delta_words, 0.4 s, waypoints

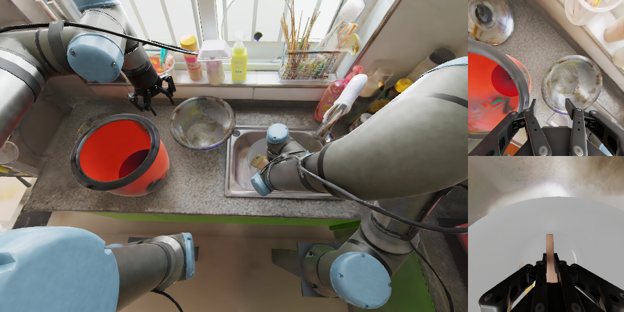R 199 852 334, 18 98 -6, -34 0 -94, 18. L -245 494 418, 7 100 -1, 77 -5 63, 64. Camera 917, -1 90 43, 100 1 0

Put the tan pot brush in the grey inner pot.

R right 1 down 26 near 1 tipaway 0 close 18 L left 101 up 28 away 36 ccw 1 open 8
